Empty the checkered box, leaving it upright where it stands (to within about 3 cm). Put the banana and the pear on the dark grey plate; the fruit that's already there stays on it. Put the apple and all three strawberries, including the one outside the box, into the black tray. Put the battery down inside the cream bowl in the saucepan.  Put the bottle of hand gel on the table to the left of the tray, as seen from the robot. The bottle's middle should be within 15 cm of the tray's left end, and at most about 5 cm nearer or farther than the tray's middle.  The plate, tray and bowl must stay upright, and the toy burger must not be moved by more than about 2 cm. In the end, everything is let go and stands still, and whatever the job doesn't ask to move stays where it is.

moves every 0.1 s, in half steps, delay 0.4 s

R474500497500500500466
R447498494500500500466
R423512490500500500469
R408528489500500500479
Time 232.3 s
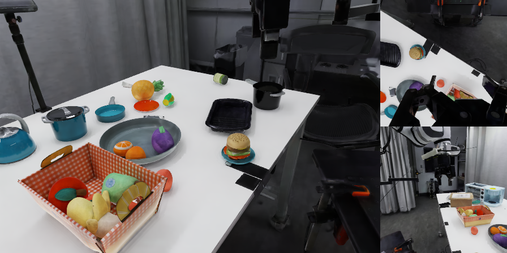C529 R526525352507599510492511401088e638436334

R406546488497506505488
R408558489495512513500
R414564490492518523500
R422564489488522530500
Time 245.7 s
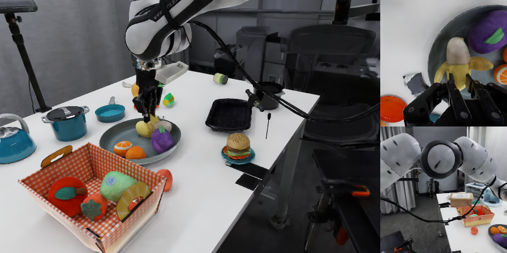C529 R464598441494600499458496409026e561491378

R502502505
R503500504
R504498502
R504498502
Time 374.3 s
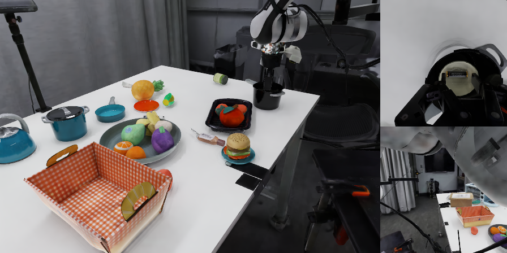C529 R574604496499600501471500404054e599473400

hold
R499482497
R497462496
R488432484500498500500
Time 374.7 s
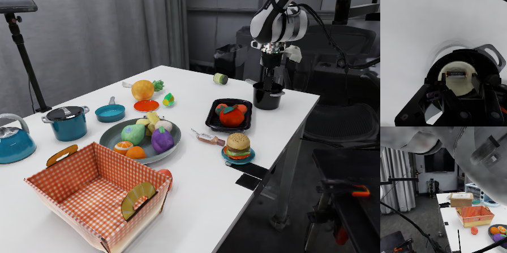C529 R574603496499600500471500404054e600472399

R480408473500496500500
R463404450500490500500
R449408431500484500500
R440436417500482500500
R438460409500482500500
R458484431500488500500
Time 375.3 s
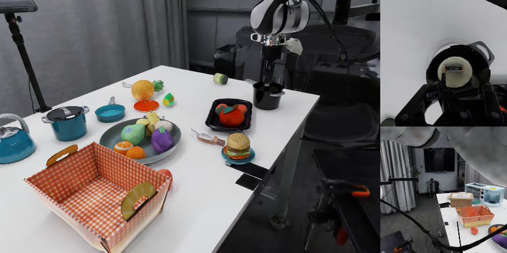C529 R572595495499600500473500404054e600468397

R459498437503488499500
R457506440504488500500
R447508435504486500500
R437508427505484503500
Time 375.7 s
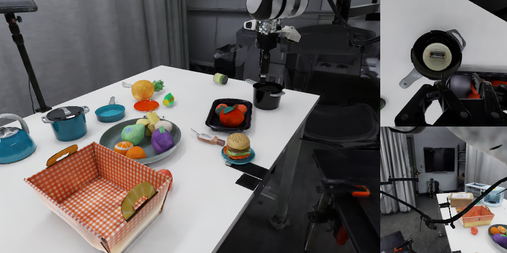C529 R564584484499600499482499402054e600459389

R434506425505484503500
R436504426505484503500
R436502429505484503500
R438502430507486504500
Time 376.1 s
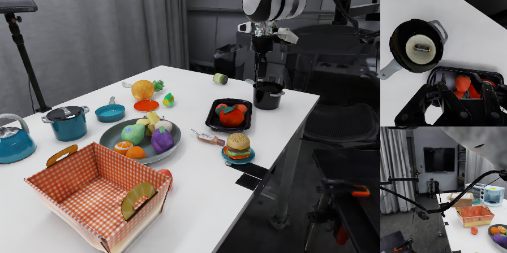C529 R557585473501600498491498400054e599456383

R437502431507486504500
R438504430507486504500
R437504431505486503500
R437504431505486503500
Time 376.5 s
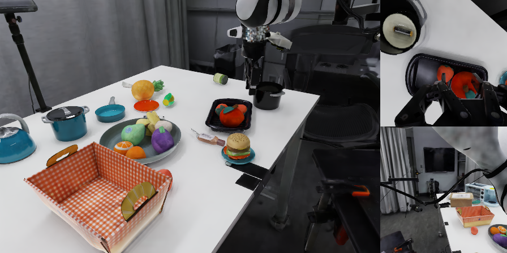C529 R548586462501600497499497400054e597453379

R436502433505486503500
R434502432507484504500
R434502432507484504500
R434504432507486504500
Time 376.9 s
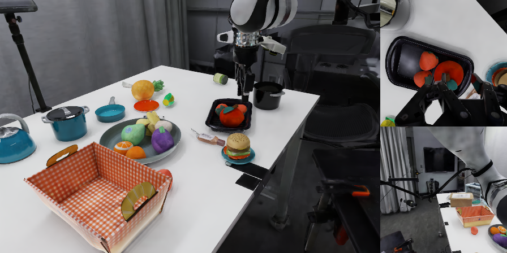C529 R540587450501600498508497400054e596451375

R434504432504486505500
R433504434504486505500
R432504433504486505500
R431504435504486505500
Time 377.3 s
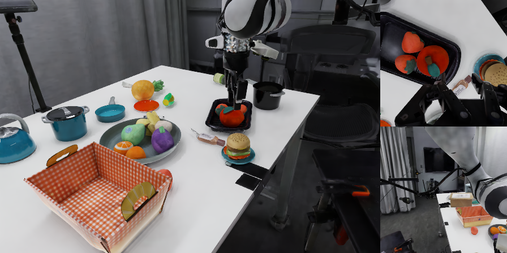C529 R530588437501600498519498402054e594450371

R432504433504486505500
R429504434504486505500
R429506434506486506500
R429506434506486506500
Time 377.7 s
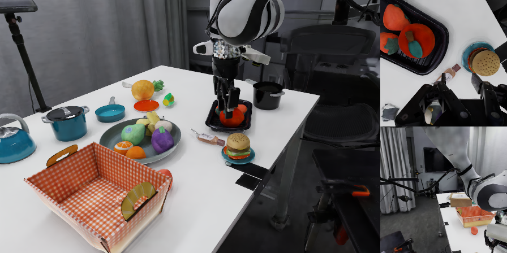C529 R522589426501600498527498404054e592450368

R427508433504486505500
R427510433503486506500
R425512434502486505500
R424514435502486505500
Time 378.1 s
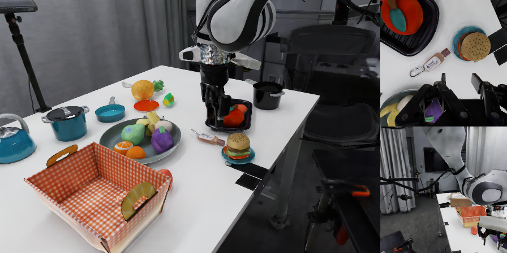C529 R514589415502600499536498407054e589450365

R418518437502486505500
R414520437502486505500
R410524439502490505500
R408526438502494505500
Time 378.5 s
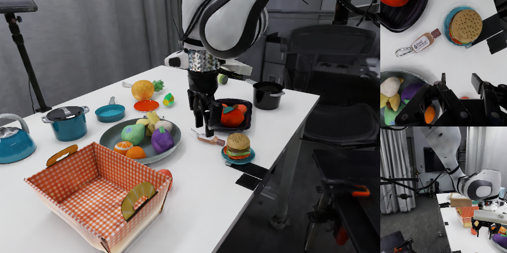C529 R506589403501600499544499410054e587450362

R425524461
R430526466
R433526472
R433526472
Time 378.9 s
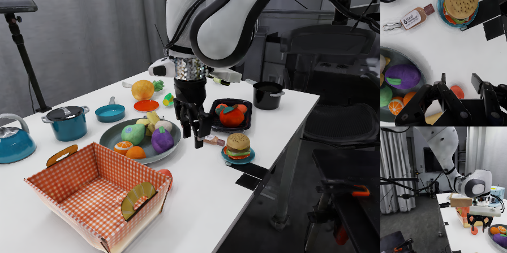C529 R496590390501600500552499415054e583452360

R441522479
R445522479
R450522484
R453522486
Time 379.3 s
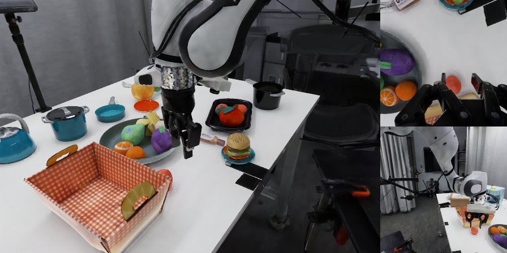C529 R491592384501600500553500415054e580454359

R455520487
R457520488
R457518490
R458518489
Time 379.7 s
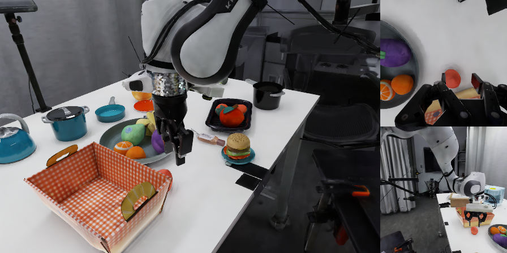C529 R487594381500600500553500415054e577456358

R460518490
R465518492
R468516496
R472514501
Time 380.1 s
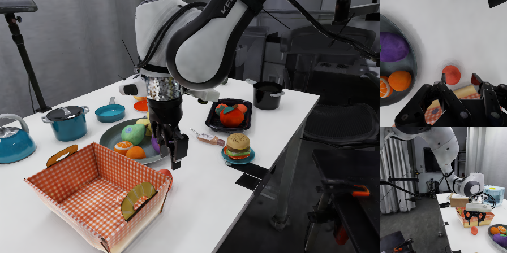C529 R484595378500600500553500415054e575457358

R474512502
R474512502
R476512503
R478512502
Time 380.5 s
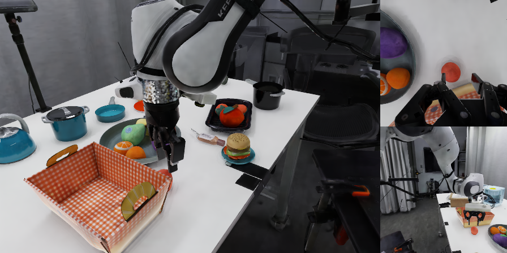C529 R483595377500600500553500415054e574458357

R484510500
R491506500
hold
hold
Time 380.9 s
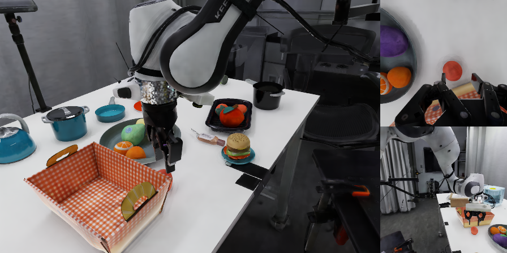C529 R481596377499600500552500415054e573459358

R504496502
R504496502
R504496502
R504496502
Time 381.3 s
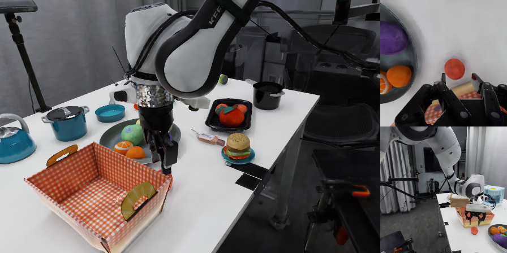C529 R479597377499600500552500414054e571460358

R504496500
R504496502
R504496502
R504496500
R504496500
R504496500
R505498498
R505500498
R505500498
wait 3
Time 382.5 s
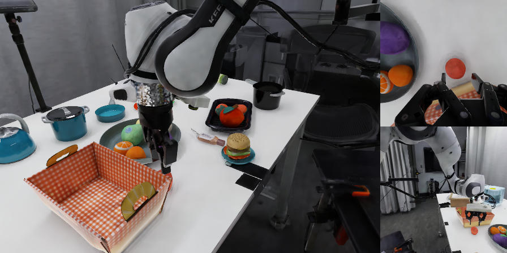C529 R479597378499600500551501414054e572460358

hold
hold
R497518501500498500520
R497534501500498500520
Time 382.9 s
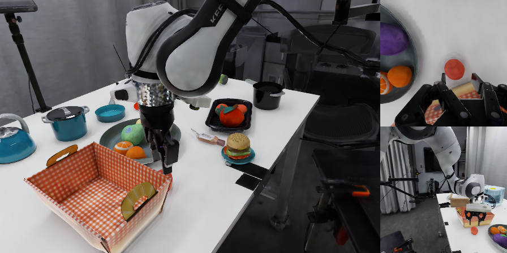C529 R480597377499600500552501414054e572460358

R496546500497496501517
R491556500497496501508
R487558502
R486556504
R484542505
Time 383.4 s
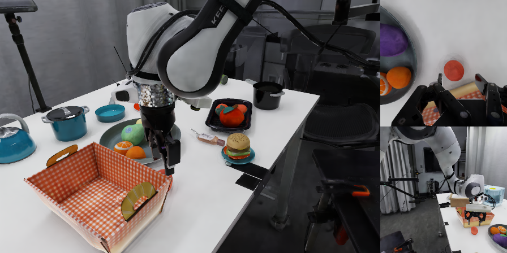C529 R481598377500600500552500414074e571461358

R481536506498496504500
R479532505498496504500
R478528506498496504500
R478530506
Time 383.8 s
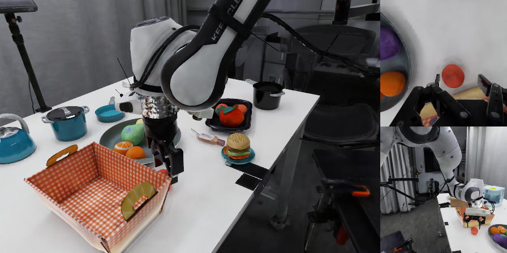C529 R482604377500600500552500415074e569463359

R478532506
R478530506
R478532506496496503500
R479532505496496503500
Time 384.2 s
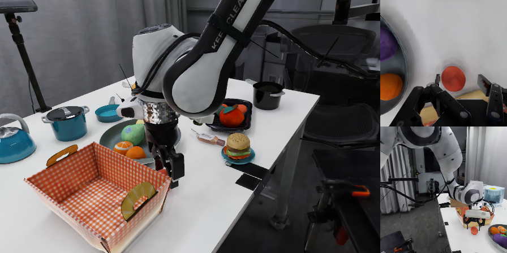C529 R482607377500600499553500415074e568464360

R479528505
R481522506
R480518507
R480516507
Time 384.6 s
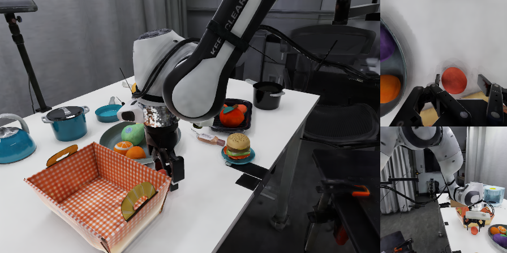C529 R482609377500600499553499415074e567466360

R480514507
R483516507
R484514505
R488512500
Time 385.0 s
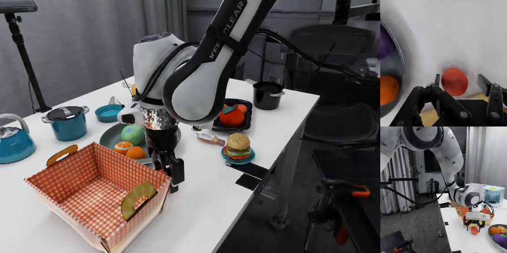C529 R481610377499600499554499416074e566467361

R492506498
R496502495
R498496495
R500494496
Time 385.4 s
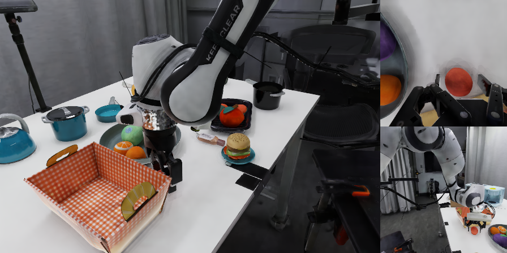C529 R480612378499600499554499416074e566468361

R502496496
R504496497
R505496498
R505496498
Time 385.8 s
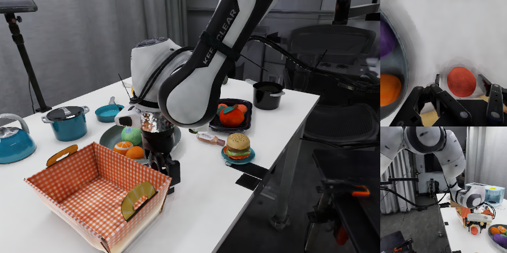C529 R479612378498600498554499416074e565469362

R505496498
R505496498
R505496498
R505496498
R505496498
R505496498
R505498498
R505498498
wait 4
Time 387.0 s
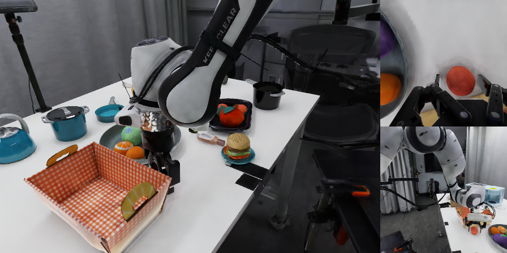C529 R479612378498600498554499416074e565469362

hold
R499500502500498500460
R499500502500498500460
R499500502500500500460
R499500502500500500460
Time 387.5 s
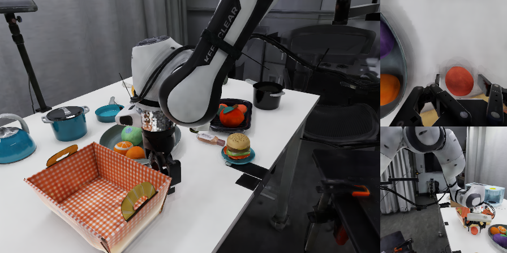C529 R479612377498600497554499416074e566469362

R499500502500500500460
R499500502500500500460
R499500502500500500460
R497500501500500500460
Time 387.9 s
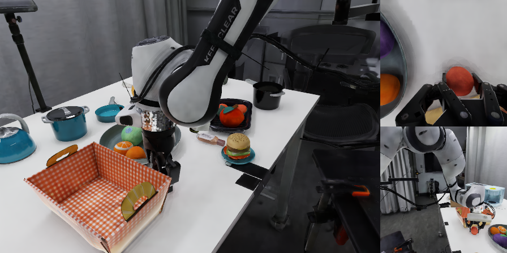C529 R479612378498600497554499416042e566469362

R498500499
R498500499
R498500499
R498500499
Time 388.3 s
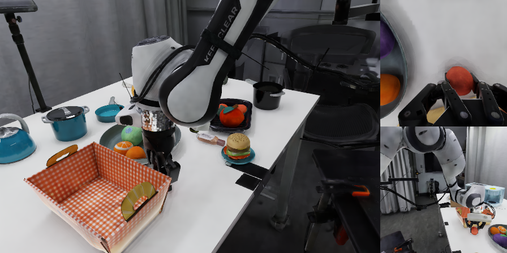C529 R479612378498600497554499416042e566468362

R498500499
R498500499
R498500499
R498500499
R505478507
R513456514500498500490
R529430534501496498490
R546412550501494498490
R559416562501494498490
R566428568501494498490
R556454549
R554472548498494499490
R550482550498494499490
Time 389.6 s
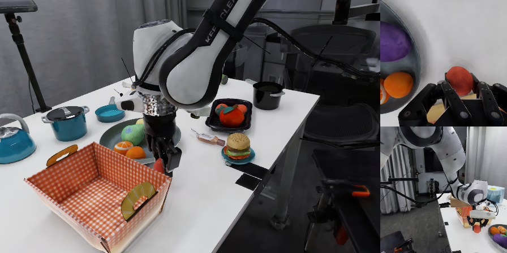C529 R481603383498600498556500417042e570464362

R553486561498494499490
R555486574498494499490
R556486576498494499490
R554484577499494497490
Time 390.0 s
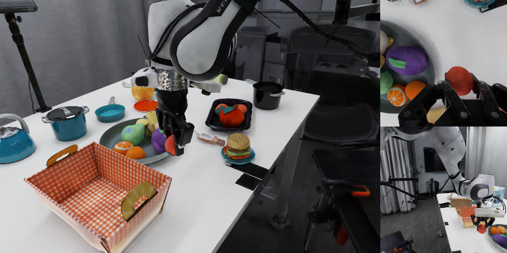C529 R488595395498600499559500419042e577458365

R553486574499494497490
R551486573500494500490
R550486575500494500490
R551486578500494500490
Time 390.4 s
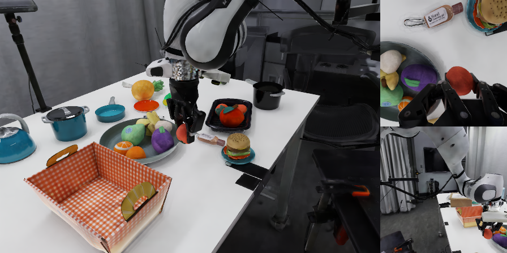C529 R495594406498600499561500420042e581457368

R550486580501494498490
R549486581499494497490
R546484582499494497490
R544484586500494500490
